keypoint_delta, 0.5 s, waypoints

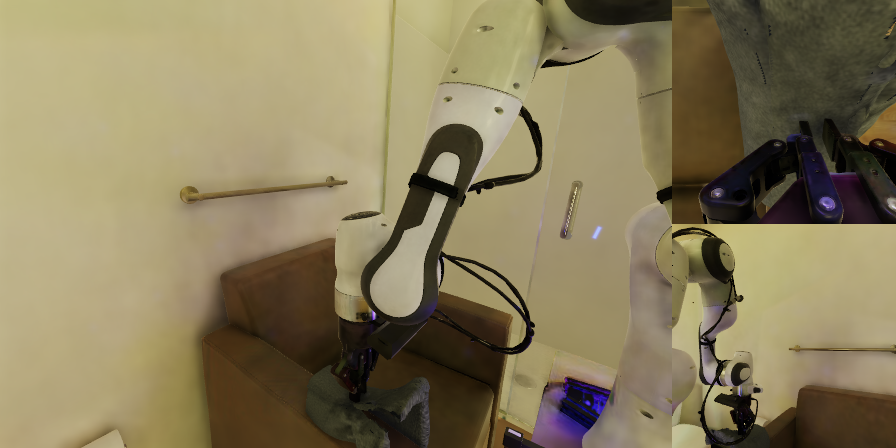R 53 431 474, 3 100 -2, -63 0 -77, 17. Camera 440, 1 21 98, 100 -3 0

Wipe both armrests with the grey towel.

R503492499488500487509499513
